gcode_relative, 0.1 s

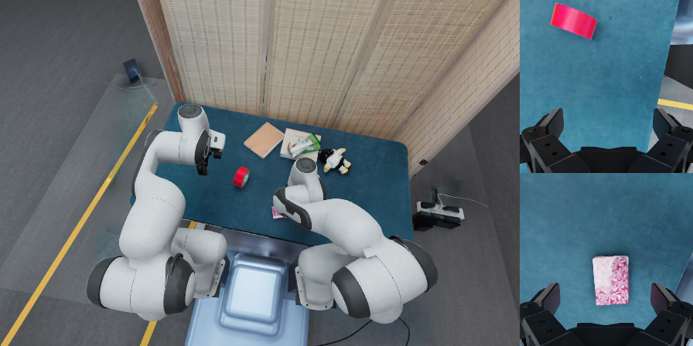R 279 -121 149, 1 0 -100, -99 -17 -1, 85. L 334 253 314, 1 1 -100, -100 0 -1, 85. Camera -169 12 1244, 46 2 -89, 9 -100 2

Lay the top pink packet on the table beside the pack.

T1 G91 G1 X-1.9 Y4.1 Z-6.6 A-0.1 B0.3 C0.4 S85.0
